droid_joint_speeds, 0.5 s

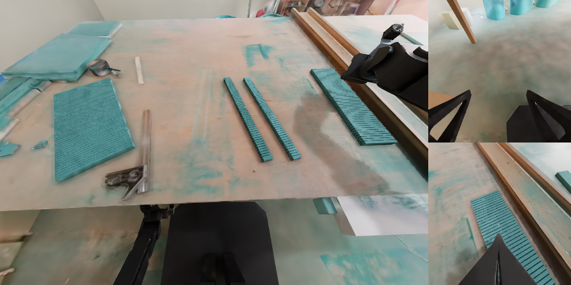R joints -61 61 66 -93 -78 -52 40, 661 -462 79, 68 -29 -68, -39 -92 0, 0. L joints -28 -8 3 71 1 1 15, 303 298 -350, 84 8 -53, 0 -99 -15, 100. Torso joints 120. Base. Camera 220 25 362, 50 0 -87, 0 -100 0

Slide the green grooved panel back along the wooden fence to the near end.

[-0.03, -0.09, 0.00, 0.16, 0.08, 0.06, 0.03, 1.00, 0.00, 0.00, 0.00, 0.00, 0.00, 0.00, 0.00, 0.01, 0.000, 0.000, 0.000, 0.000]
